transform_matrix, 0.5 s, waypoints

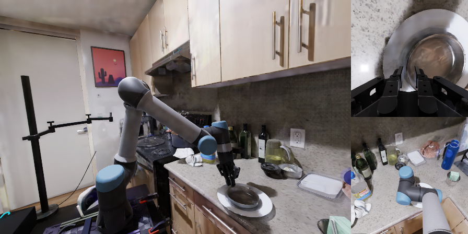R 528 -169 60, 2 -20 -98, 8 -98 20, 20. Camera 22 -658 468, 42 90 -10, 90 -43 -6
matrix: 0.997 0.081 0.016 0.528 0.083 -0.976 -0.203 -0.169 -0.001 0.204 -0.979 0.060; gripper: 0.020

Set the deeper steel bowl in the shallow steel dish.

matrix: 0.997 0.082 0.017 0.528 0.083 -0.975 -0.205 -0.169 0.000 0.206 -0.979 0.070; gripper: 0.021
